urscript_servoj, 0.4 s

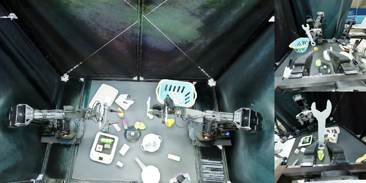R joints -18 -24 56 -24 -22 36, 81 -79 239, 14 97 -21, 95 -19 -25, 20. L joints 13 -29 61 30 -31 -29, 30 97 270, -4 -100 -6, -100 4 6, 46. Camera -242 4 1248, 41 0 -91, 1 -100 1
servoj([-0.3109, -0.4146, 0.9740, -0.4212, -0.3918, 0.6249]) # right
rq_move(172) # right
servoj([0.2184, -0.5129, 1.0572, 0.5302, -0.5495, -0.5010]) # left
rq_move(60) # left

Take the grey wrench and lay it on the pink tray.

servoj([-0.2350, -0.2445, 0.8953, -0.3805, -0.6535, 0.3146]) # right
rq_move(255) # right
servoj([0.3335, -0.3060, 0.7797, 0.8753, -0.6171, -0.7351]) # left
rq_move(65) # left
